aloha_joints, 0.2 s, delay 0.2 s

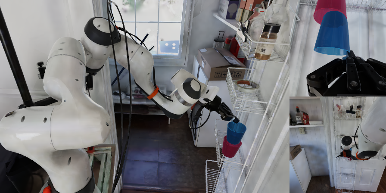R joints -86 -65 114 -121 -9 178 84, 646 280 102, 79 -29 -54, 30 95 -7, 2. Camera 189 -376 647, 6 85 -53, 100 -6 0
[-1.508, -1.129, 1.986, -2.107, -0.163, 3.109, 1.468, 0.02]

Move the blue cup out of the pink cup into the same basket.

[-1.478, -1.022, 1.959, -2.152, -0.201, 3.053, 1.402, 0.00]
